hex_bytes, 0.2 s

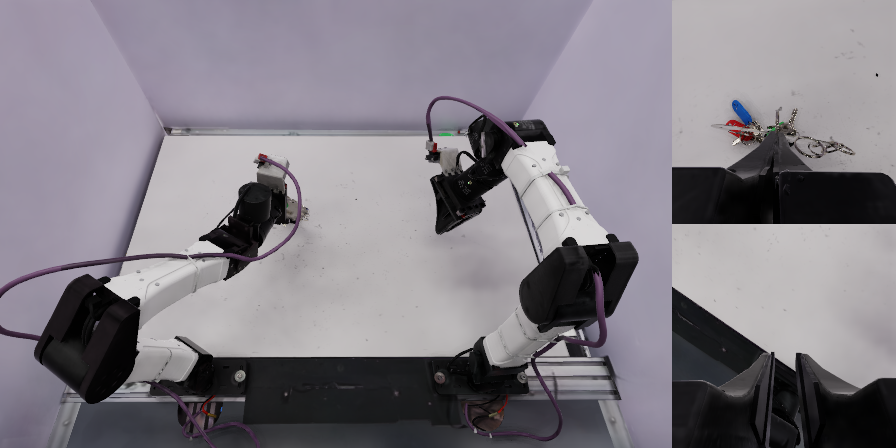R 232 645 387, -42 91 3, 82 36 45, 15. L -126 678 486, 20 34 92, 97 1 -22, 1. Camera 854, 0 86 52, 100 0 0

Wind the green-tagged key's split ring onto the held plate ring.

800800800800800800D566F985C7027ED7A080CFFF
